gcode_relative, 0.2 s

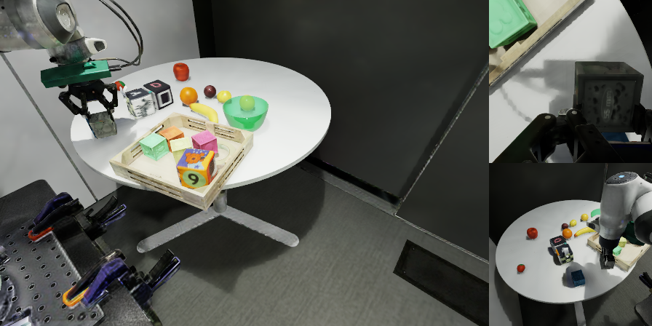R 392 285 109, 1 -1 -100, -90 43 -1, 48. Camera 206 -426 480, 55 50 -67, 66 -75 -2

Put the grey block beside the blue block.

G91 G1 X-1.0 Y21.3 Z-16.0 A0.1 B0.1 C5.6 S8.2
